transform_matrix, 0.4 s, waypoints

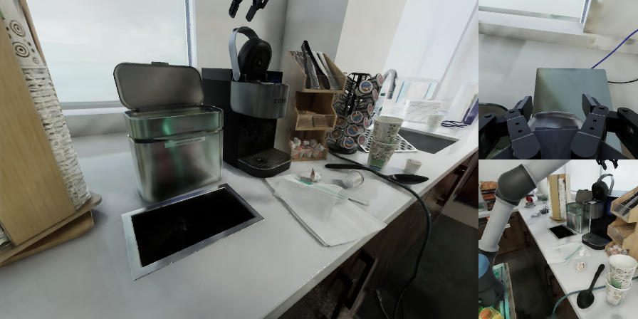R 850 78 479, 63 7 -77, 16 -99 4, 62. Camera 264 484 324, 73 -53 -42, -57 -82 5
matrix: 0.756 0.159 0.635 0.850 0.146 -0.987 0.073 0.078 0.638 0.037 -0.769 0.479; gripper: 0.062

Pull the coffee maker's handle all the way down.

matrix: 0.756 0.144 0.638 0.856 0.125 -0.989 0.076 0.080 0.642 0.022 -0.766 0.471; gripper: 0.022
